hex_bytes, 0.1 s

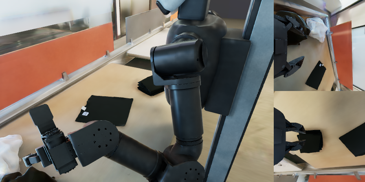R 178 637 1192, -35 82 45, -51 -57 64, 30. L -313 498 453, -53 59 61, 75 0 66, 92. Camera 730, 0 51 86, 100 0 0

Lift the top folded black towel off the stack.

8108008387F47D582CAB3800800800800800800000
